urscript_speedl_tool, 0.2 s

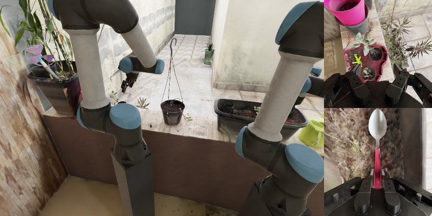R 682 585 801, -8 100 3, 44 1 90, 14. L -228 521 1034, -38 91 19, 43 0 90, 75. Camera 712, 0 55 84, 100 0 0

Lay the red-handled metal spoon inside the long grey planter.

speedl(in_tool([-0.003, 0.001, 0.010, 0.00, 0.00, 0.00]), a=5) # right
rq_move(255) # right
speedl(in_tool([0.000, 0.000, 0.000, 0.00, 0.00, 0.00]), a=5) # left
rq_move(30) # left
